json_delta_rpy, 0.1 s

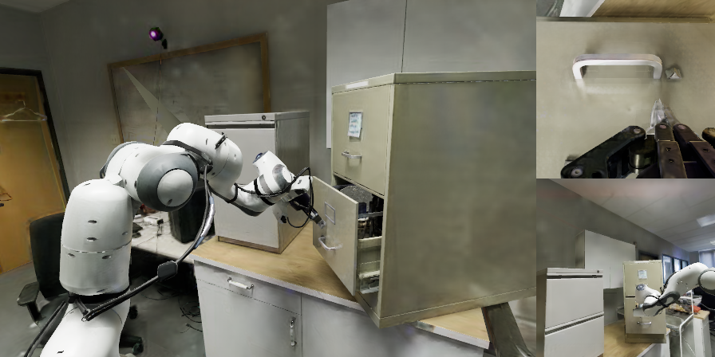R 701 -199 279, 44 -45 -77, 73 69 1, 1. Camera -183 -552 695, 81 53 -24, 54 -84 -4

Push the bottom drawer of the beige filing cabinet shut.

{"arm": {"position": {"x": 7.3, "y": -7.6, "z": 0.0}, "grip": 0.00}}
